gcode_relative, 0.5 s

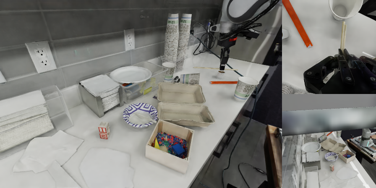R 394 -300 159, -13 -3 -99, -16 99 -1, 8. Camera 388 501 432, 45 -71 -54, -84 -54 0

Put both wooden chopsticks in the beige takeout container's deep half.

G91 G1 X41.0 Y57.0 Z-3.5 A0.4 B-2.9 C-3.7 S0.0
